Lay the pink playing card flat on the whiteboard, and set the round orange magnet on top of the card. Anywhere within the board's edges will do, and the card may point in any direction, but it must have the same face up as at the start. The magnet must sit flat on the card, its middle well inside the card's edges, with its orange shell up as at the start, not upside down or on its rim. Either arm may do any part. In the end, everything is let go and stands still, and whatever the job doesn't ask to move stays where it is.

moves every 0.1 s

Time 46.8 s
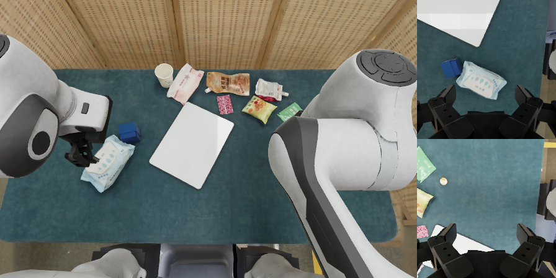C569 R559640295501600498500498400085e557554178 L436638300500600502496502400085e431554181

R496506508500497500488
R493512516500493500488
R484527534500484500488
R476542549498475501500
R469555562497465501500
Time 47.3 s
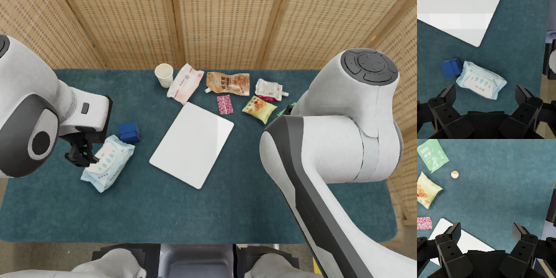C569 R555644303501600503516502401073e558551186 L436638300500600502496502400085e431554181

R466562571495457500500
R466565576495450500500
R467565579495446500500
R469564579495442499500
R469563579496440499500
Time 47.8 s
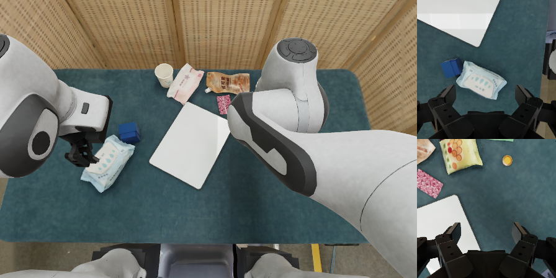C569 R542666328501600501573500432073e556547223 L436638300500600502496502400085e431554181

R469562578497441500500
R468562578498443500500
R467563577498449500500
R466565576499453501500
R467566572499462501500
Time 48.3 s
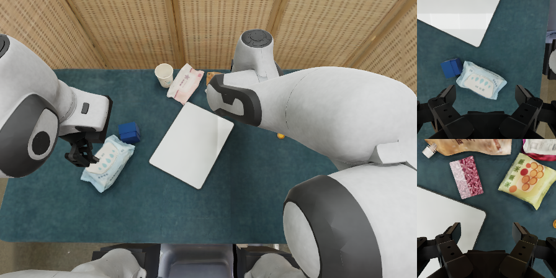C569 R530686353500600501600500494073e550558256 L436638300500600502496502400085e431554181

R470567568499469500500
R479561555499479500500
R487554543500487499500
R494542528500493499500
R499532517500495499500
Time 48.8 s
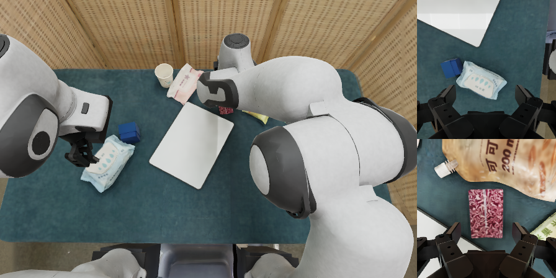C569 R523706369500600500599500515073e546575275 L436638300500600502496502400085e431554181

R500519510500497499500
R501509507
R501504505
R501503505
R502504503
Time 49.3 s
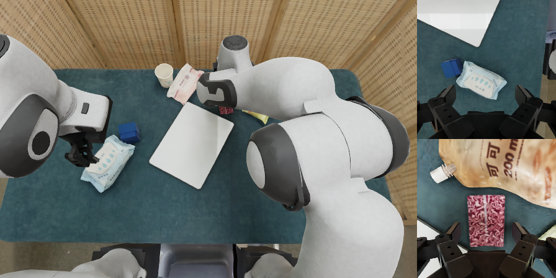C569 R522709370500600500599500516073e545578277 L436638300500600502496502400085e431554181

R502504502
R501505502
R501504502
R500504502
R500502501
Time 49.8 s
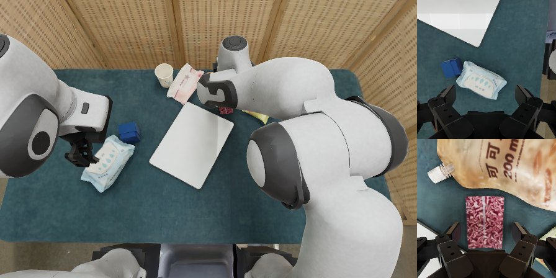C569 R523710371501600500598499517073e546578277 L436638300500600502496502400085e431554181

hold
hold
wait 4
R499505500
R498510501
R498510501
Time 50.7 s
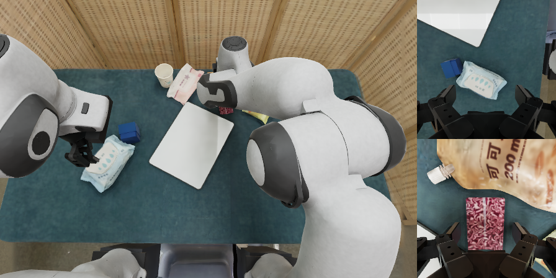C569 R523711371501600500598500518073e546579278 L436638300500600502496502400085e431554181

R498508501
R499506502
R499503503
R499502503
R499501503
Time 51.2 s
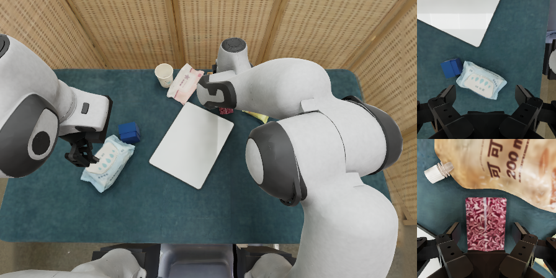C569 R523712371501600499598500518073e545580279 L436638300500600502496502400085e431554181

R499502502
R499502502
R499502501
hold
hold
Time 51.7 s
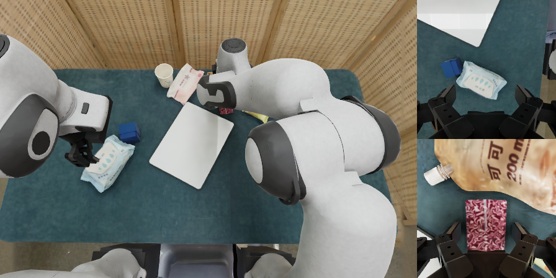C569 R522713371500600500598500518073e545581279 L436638300500600502496502400085e431554181

hold
hold
hold
R500499499500501500466
R500499499500501500466
R500499499500501500466
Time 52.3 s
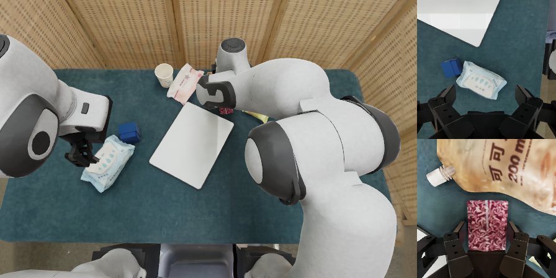C569 R522712372500600500598500518055e545580279 L436638300500600502496502400085e431554181

R502500499500501500481
R502503498499501500486
R502502498500501500486
R502502498500501500486
R502502498
R502502498
R502502498
R502502498
R502494497
R501485496
R491476480
R481466464
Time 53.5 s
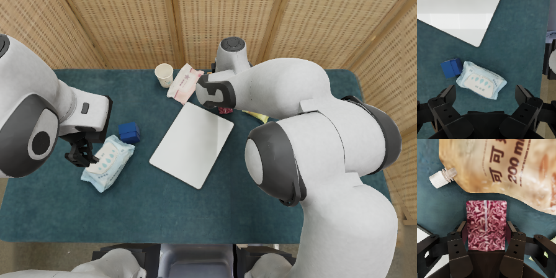C569 R521711371500600501599500516052e545579277 L436638300500600502496502400085e431554181

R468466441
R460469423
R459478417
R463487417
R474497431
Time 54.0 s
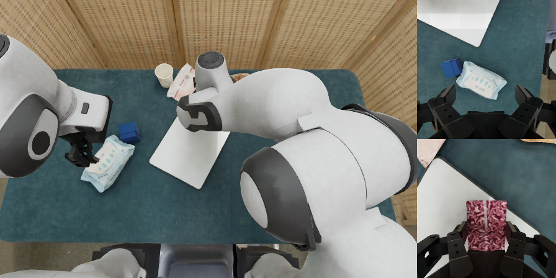C569 R504704349500600500599500516052e541568267 L436638300500600502496502400085e431554181

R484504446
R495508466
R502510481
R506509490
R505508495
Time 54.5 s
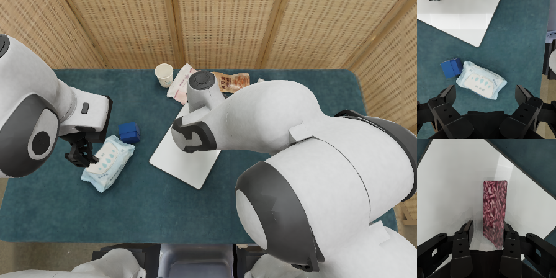C569 R500708339500600500599500517038e539566263 L436638300500600502496502400085e431554181

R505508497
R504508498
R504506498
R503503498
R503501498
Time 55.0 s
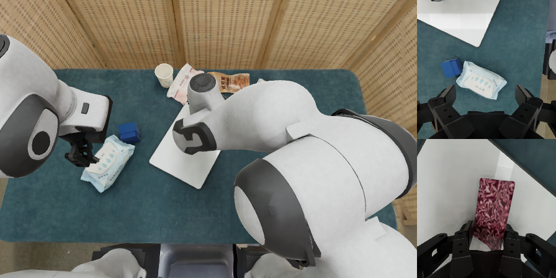C569 R501710338500600500599500517038e538567264 L436638300500600502496502400085e431554181

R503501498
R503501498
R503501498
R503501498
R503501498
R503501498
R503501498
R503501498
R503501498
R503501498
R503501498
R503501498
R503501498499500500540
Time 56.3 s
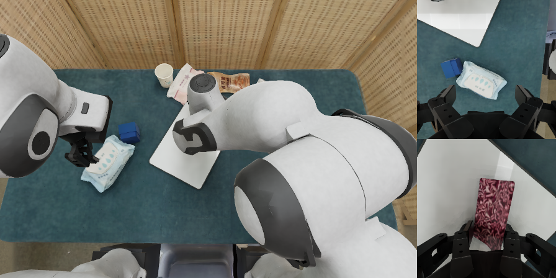C569 R501710338500600500599500517038e538567264 L436638300500600502496502400085e431554181

R503501498499500500540
R503501498499500500540
R502500499500500500534
R499499500500499500521
R498498501500499500509
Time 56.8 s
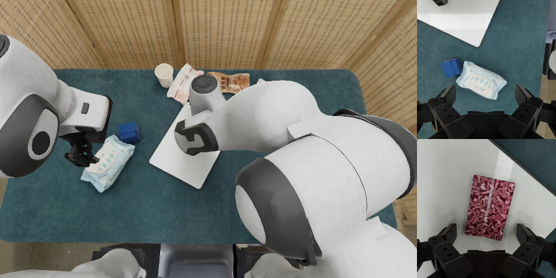C569 R502711338501600500599500516085e539567265 L436638300500600502496502400085e431554181

R498498500
R498498500
R498498500
R498498501
R498498501
R499498501
hold
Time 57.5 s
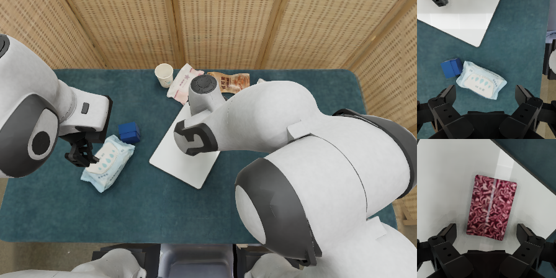C569 R502711338500600500599500517085e539567264 L436638300500600502496502400085e431554181

hold
hold
hold
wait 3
R501491499
R502483499
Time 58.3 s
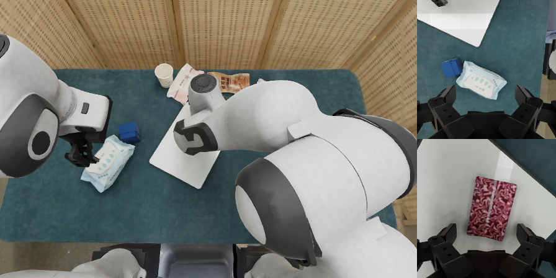C569 R501710338500600500599500517085e539566264 L436638300500600502496502400085e431554181

R519469499
R535459498
R560461496
R578468491
R588480487500502502466
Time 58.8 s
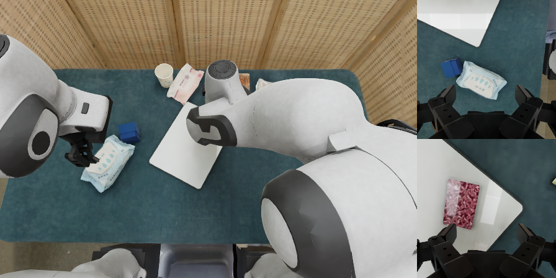C569 R518698341502600500598498519085e546560258 L436638300500600502496502400085e431554181

R590490484499502502466
R588497484499502502467
R584501486500502502482
R581504489501502503500
R580506491502502503500
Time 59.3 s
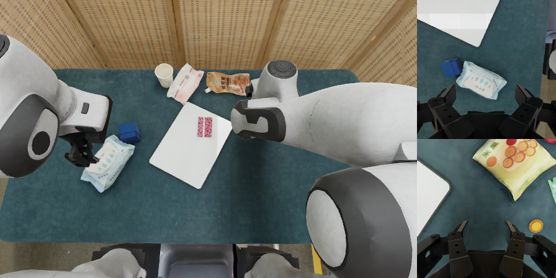C569 R553697338502600498598498518051e557556253 L436638300500600502496502400085e431554181

R575511493502502503500
R570516494502502502500
R551523496502502502500
R534531498502502502500
R514534500502502502500
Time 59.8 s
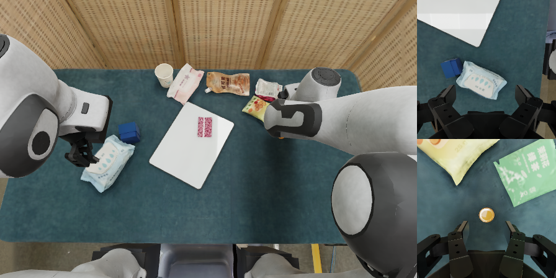C569 R578701335502600498598498518051e564557254 L436638300500600502496502400085e431554181

R502533501502501502500
R497528503502501502500
R497523504502501502500
R497517505502502502500
R498513505502502502500
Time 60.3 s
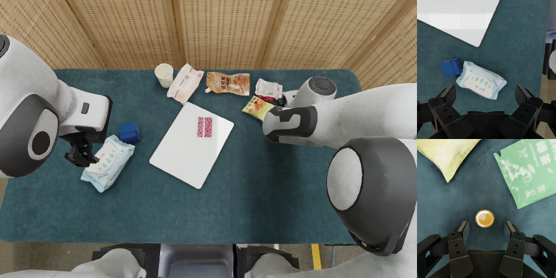C569 R578709334502600498598499519051e565560259 L436638300500600502496502400085e431554181

R498510506502502502500
R498508506502502502500
R498507506502502502500
R498507506502502502500
R498507506502502502500
R498507505
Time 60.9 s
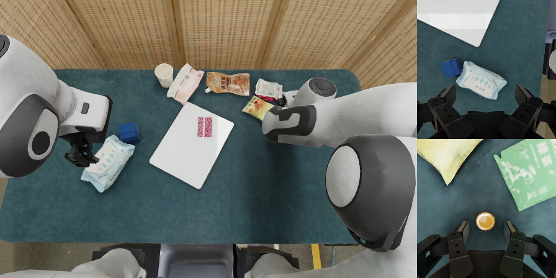C569 R578710335500600499598500517051e565561260 L436638300500600502496502400085e431554181

R499506503
R500504502
hold
hold
R500497500
